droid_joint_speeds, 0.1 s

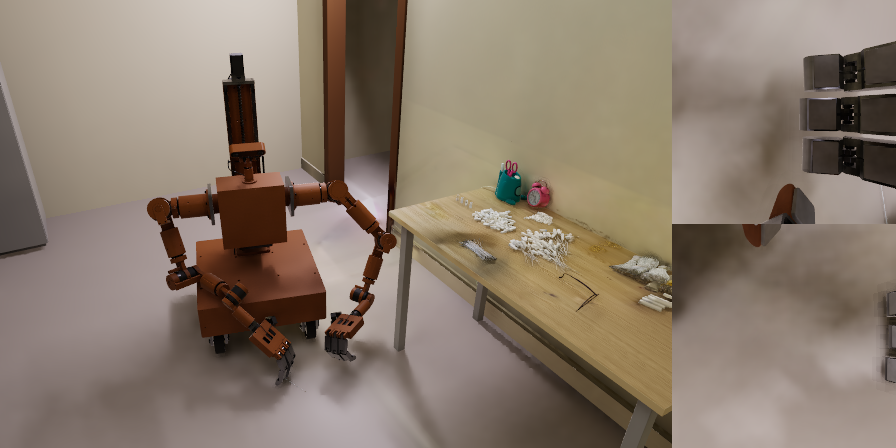R joints 117 -101 -122 -62 -149 -45 146, 384 -15 -642, -52 -46 -72, -84 11 53, 114, tips -128 -30 148, -227 -162 108, -204 -193 100, -176 -221 95. L joints -119 -53 4 62 126 -55 15, 461 304 -654, -1 14 -99, 100 2 -1, 24, tips -136 66 122, -121 93 121, -96 119 121, -73 143 109. Torso joints 13. Base. Camera 2227 -138 987, -86 21 -47, 24 97 0

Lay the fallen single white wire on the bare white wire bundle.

[0.27, 0.19, -0.09, 0.08, 0.71, -0.26, -0.48, 0.00, 0.000, 0.000, 0.000, 0.000, 0.000, 0.000, 0.000, 0.000, 0.000, 0.000, 0.000, 0.000, 0.00, 0.00, 0.00, 0.00, 0.00, 0.00, 0.00, 0.81, 0.000, 0.000, 0.000, 0.000, 0.000, 0.000, 0.000, 0.000, 0.000, 0.000, 0.000, 0.000, 0.000, 0.000, 0.000, 0.00]
